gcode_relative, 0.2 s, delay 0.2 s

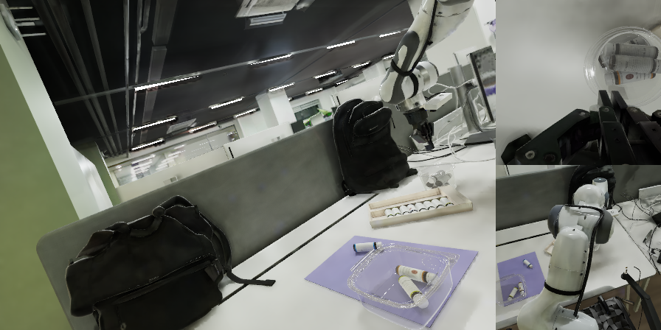R 582 -444 162, -1 -9 -100, 2 100 -9, 9. Camera 63 607 411, 88 -46 -6, -45 -81 -37

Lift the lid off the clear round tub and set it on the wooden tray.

G91 G1 X-3.5 Y-11.1 Z-15.3 A-1.5 B-0.1 C0.2 S0.1
